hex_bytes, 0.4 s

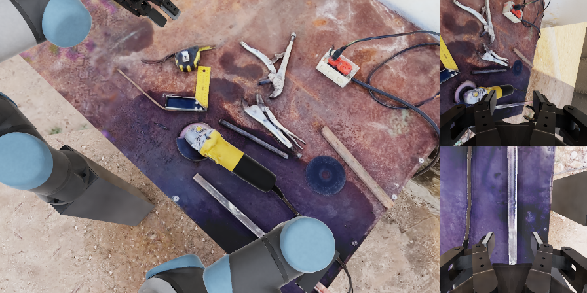R 126 771 -6, 1 100 0, -67 0 -74, 50. L -108 550 422, 70 64 -32, 58 -77 -26, 50. Camera 909, 0 96 27, 100 0 0

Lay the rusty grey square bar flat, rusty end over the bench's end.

done
